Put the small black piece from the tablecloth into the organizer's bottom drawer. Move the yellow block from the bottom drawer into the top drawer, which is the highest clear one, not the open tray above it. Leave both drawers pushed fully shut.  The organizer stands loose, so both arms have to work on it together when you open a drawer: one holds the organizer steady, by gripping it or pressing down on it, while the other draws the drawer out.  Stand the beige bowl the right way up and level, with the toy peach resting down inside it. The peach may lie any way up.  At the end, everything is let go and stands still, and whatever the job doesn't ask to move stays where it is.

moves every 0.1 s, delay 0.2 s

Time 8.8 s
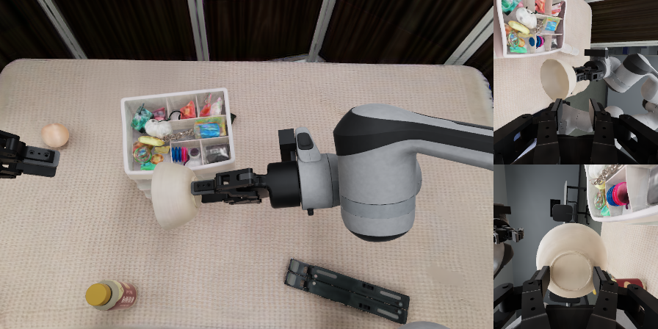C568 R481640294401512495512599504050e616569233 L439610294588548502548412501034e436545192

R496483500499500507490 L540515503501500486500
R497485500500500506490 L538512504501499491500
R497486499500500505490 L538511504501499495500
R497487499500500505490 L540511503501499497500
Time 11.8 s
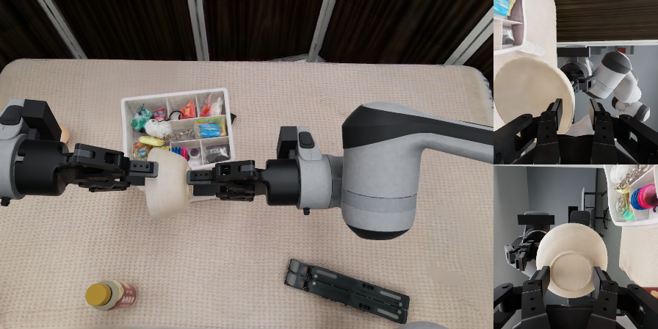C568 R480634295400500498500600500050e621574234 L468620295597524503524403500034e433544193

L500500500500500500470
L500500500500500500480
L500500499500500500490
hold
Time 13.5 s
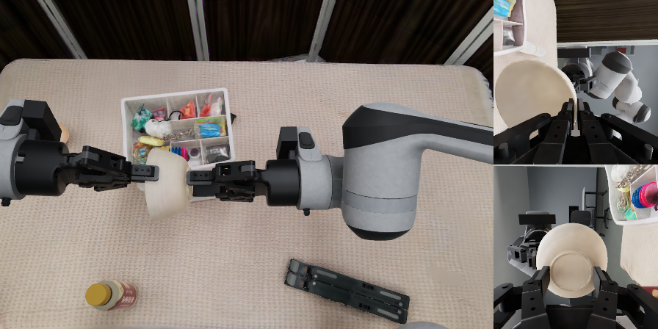C568 R480633295400500498500600499050e621574234 L468620295597525503525403499004e433544193

hold
R500501501501500500520
R500501501501500500520
R500501501501500500520
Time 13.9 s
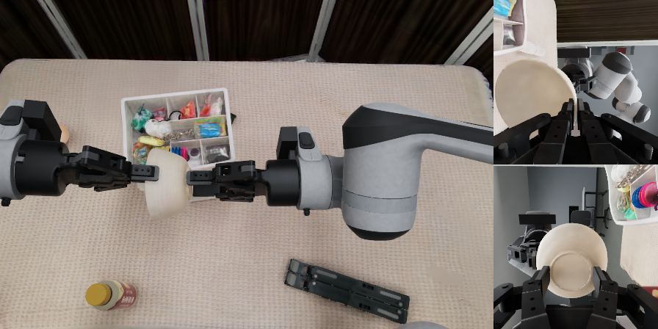C568 R480633295400500498500600499050e621574234 L468620295597524503525403500004e433544193

R499499500500499501512
R499497499
R499497499
R499497500
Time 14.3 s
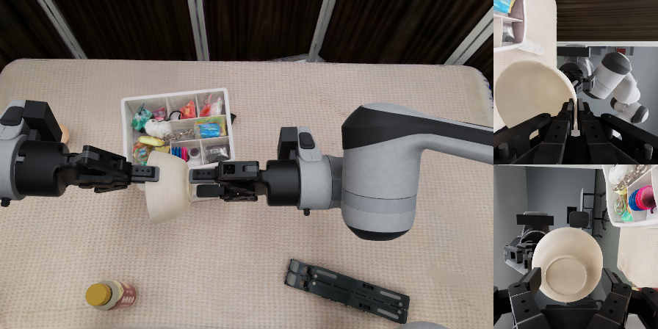C568 R480634295400501498501600501070e621574234 L468620294597524503524403502004e433544193

R500497500 L499501501
R500497501 L499501501
R500496501 L499502501
R500496501 L499502501
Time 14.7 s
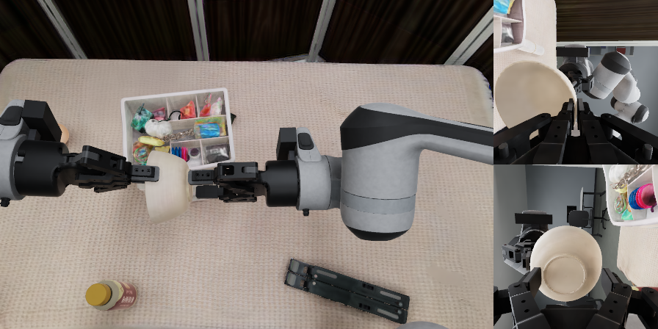C568 R480634295400501498501600501070e621575235 L468620294597524503524403501004e433545193

R500497501 L499501501
R515497501
R531497501
R551499507500501495500
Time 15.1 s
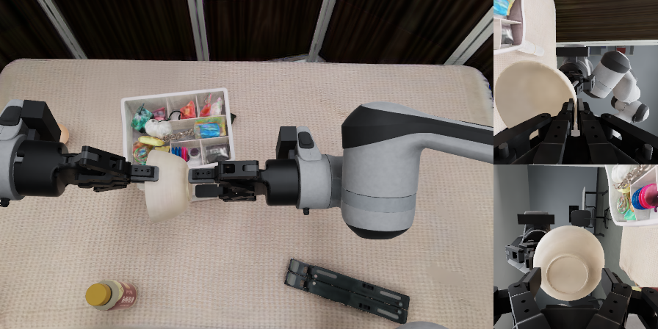C568 R480633295400500497500600500070e621575233 L468620295597524503524403500004e433545193

R567502512500503490500
R570509519500503480500 L494506498499500507496
R565515524500503471500 L489510496499500514496
R557522530499502464500 L479517492499500526496
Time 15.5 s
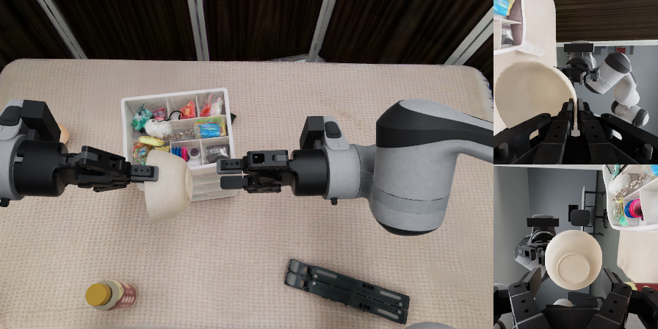C568 R493632299400502497502600502070e622573223 L468620295597524503524403500004e434545192

R552526536499501460500 L473519489499500535496
R545532542499501459500 L469518487499499541496
R542536547499501458500 L467517486499498544496
R535541552499501459500 L466517486499497546496
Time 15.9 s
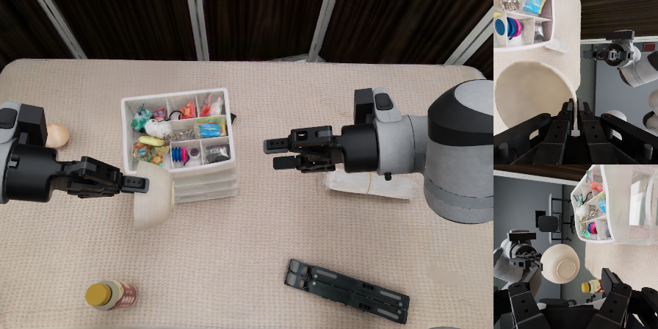C568 R512634309405530502530595503070e613562210 L461627292589546501546411500004e437546188

R531545557499501459500 L465519485500497546496
R521544554499501464500 L464521485500497546496
R514542551500501468500 L463524484501497546496
R510540546500501472500 L462526484501497546496
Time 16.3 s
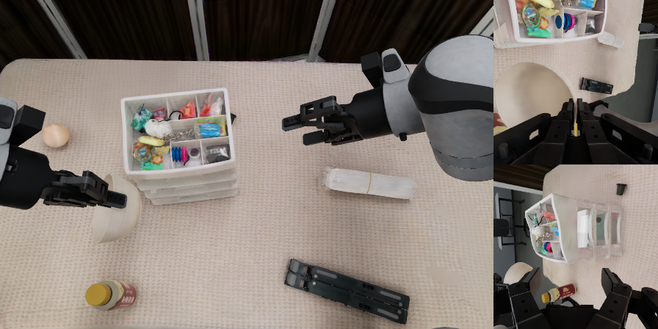C568 R523642323421561504561579503070e596551217 L451633287560580499580440500004e446553177

R510536544501502475500 L461526485501496546496
R509530539502503479500 L458526494502496544496e541531481
R509526535503502482500 L456525503502497542496e540522494
R508523530502501484500e393506525 L453525522502497536496
